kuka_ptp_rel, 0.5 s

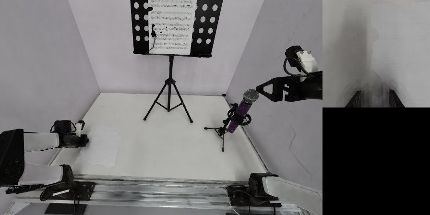R joints 3 55 104 -79 -10 -6, 196 -357 442, 83 23 -51, -26 96 0, 84. L joints 17 68 17 -4 7 10, 253 458 16, 57 5 -82, 8 -100 -1, 37. Camera -178 1 665, 76 1 -65, 3 -100 1

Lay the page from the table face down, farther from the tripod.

R: GRIP(84.4)
L: PTP_REL {A1 0.95, A2 -12.41, A3 12.50, A4 -24.87, A5 0.59, A6 0.75}
L: GRIP(37.0)
